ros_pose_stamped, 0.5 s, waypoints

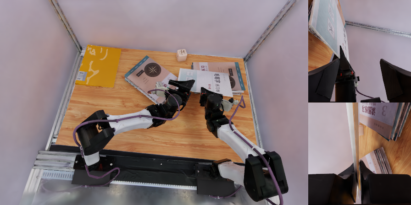R 392 -225 166, 91 -16 -37, -39 -5 -92, 5. L 356 -135 236, 90 -38 -21, 23 0 97, 78. Camera -42 17 921, 41 1 -91, 7 -100 2
right_pose: {position: {x: 0.3919, y: -0.2255, z: 0.1664}, orientation: {x: -0.568, y: 0.604, z: -0.449, w: 0.334}}
right_gripper: {position: 0.0046}
left_pose: {position: {x: 0.3563, y: -0.1352, z: 0.2359}, orientation: {x: 0.629, y: 0.459, z: 0.321, w: 0.539}}
left_gripper: {position: 0.0780}

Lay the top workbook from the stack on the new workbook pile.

right_pose: {position: {x: 0.3948, y: -0.2149, z: 0.2084}, orientation: {x: -0.526, y: 0.597, z: -0.479, w: 0.371}}
right_gripper: {position: 0.0000}
left_pose: {position: {x: 0.3507, y: -0.1390, z: 0.2237}, orientation: {x: 0.633, y: 0.465, z: 0.336, w: 0.520}}
left_gripper: {position: 0.0790}
